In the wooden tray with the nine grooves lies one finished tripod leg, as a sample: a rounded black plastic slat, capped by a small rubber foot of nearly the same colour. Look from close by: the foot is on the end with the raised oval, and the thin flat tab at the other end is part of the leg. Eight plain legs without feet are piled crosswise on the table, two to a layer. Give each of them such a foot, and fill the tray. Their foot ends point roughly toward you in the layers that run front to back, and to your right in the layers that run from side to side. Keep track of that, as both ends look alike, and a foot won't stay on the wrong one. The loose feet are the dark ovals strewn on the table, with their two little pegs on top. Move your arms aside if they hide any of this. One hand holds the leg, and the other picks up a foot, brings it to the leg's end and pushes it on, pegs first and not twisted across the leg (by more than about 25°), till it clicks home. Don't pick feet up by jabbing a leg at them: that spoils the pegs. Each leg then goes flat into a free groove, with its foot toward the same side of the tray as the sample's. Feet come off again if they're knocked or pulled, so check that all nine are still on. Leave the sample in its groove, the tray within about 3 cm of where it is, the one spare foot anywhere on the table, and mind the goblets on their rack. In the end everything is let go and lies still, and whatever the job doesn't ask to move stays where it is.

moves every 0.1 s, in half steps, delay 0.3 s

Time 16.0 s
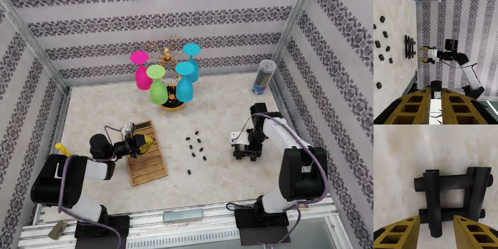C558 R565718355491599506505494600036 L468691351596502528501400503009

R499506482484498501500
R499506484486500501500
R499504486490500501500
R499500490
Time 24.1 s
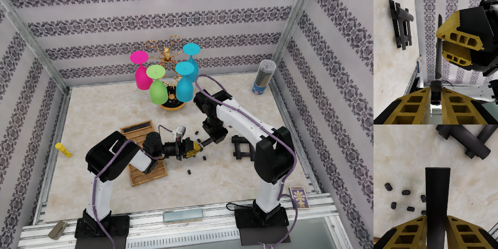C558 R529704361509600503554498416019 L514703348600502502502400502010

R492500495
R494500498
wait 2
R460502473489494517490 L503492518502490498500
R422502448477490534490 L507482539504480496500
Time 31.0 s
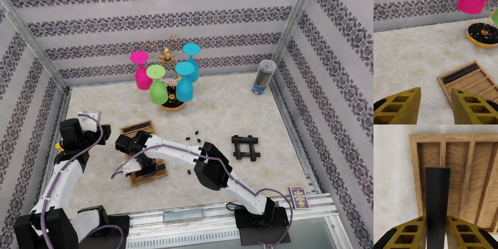C558 R460722332495600499470500595019 L415691371512553584599499487033

R494504496 L498494500
R496500496 L500496500
L500496500
hold
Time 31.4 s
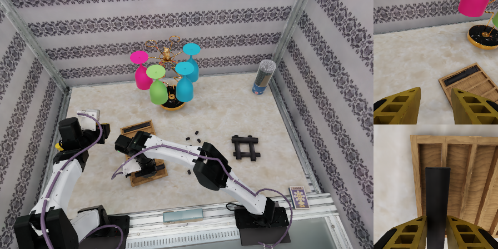C558 R460723332495600498468500595019 L414690371511553584599500487033

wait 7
R496502500
R490504497
R487514493500502502490
R487524487
R491530487
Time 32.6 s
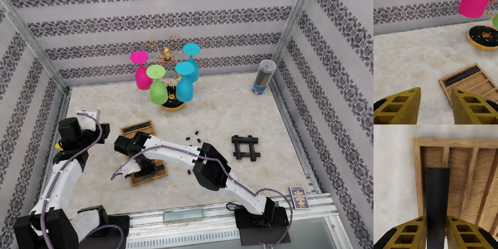C558 R459723331495600498468500595019 L414690371511552585599500487033

R493536489
R496536494
R500532498500504498490
R498524500
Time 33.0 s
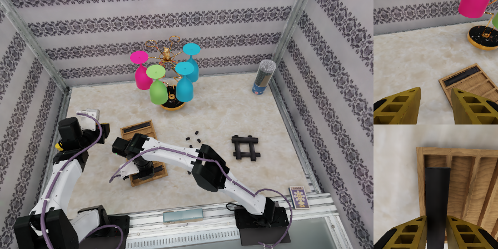C558 R457724330494600498467500594019 L414690371511552585599500487033

R498520500
R496518502
R496516502
R498516502
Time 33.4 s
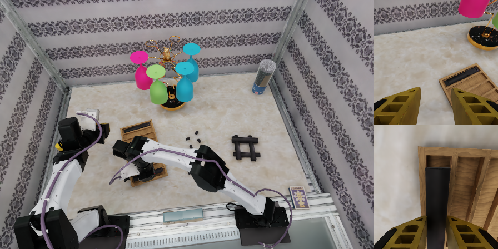C558 R458726329495600498467501594019 L414690371511552585599500487033

R498514502
R500510500
R500504500
hold
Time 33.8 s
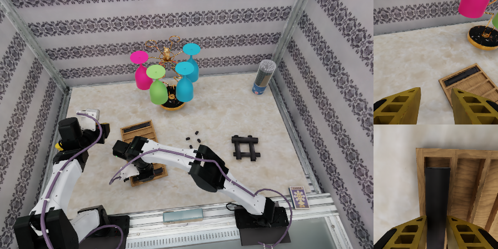C558 R457727329495600498468500595019 L414690371511552585599500487033

hold
hold
R502500502500500500514
R502500502500500500511
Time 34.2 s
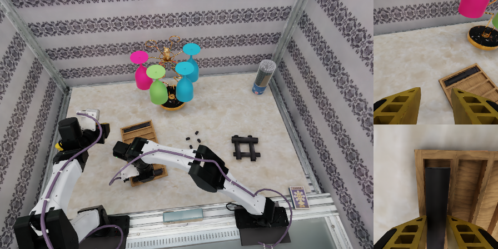C558 R457728329495600498468500595019 L414690371511552585599500487033

R502498502500500500509
hold
hold
hold
hold
